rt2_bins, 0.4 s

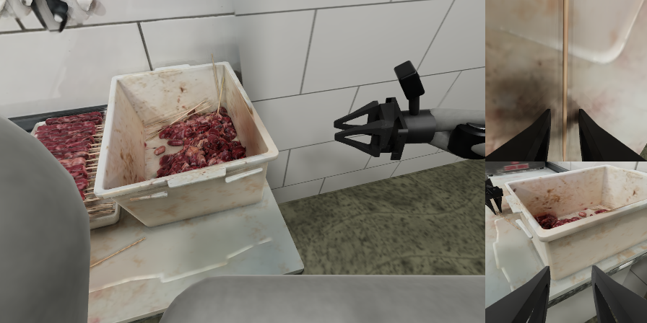R 413 -119 209, 22 95 -23, 97 -22 0, 36. L 195 436 13, 9 -15 -98, -83 -56 1, 24. Base. Camera 62 60 487, 70 1 -72, 0 -100 -1

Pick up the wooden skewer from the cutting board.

0 128 128 128 128 128 128 156 127 129 130 128 127 129 240 128 128 128
